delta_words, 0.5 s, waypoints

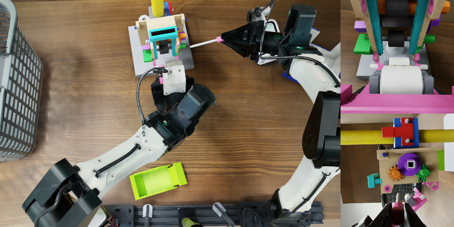R 149 688 422, -98 10 20, 10 100 -2, 13. L -1 724 320, -13 47 87, 99 -3 16, 61. Camera 903, 0 96 29, 100 0 0

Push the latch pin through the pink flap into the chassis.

R right 0 tipaway 0 close 13 L left 3 away 2 tipleft 1 close 9
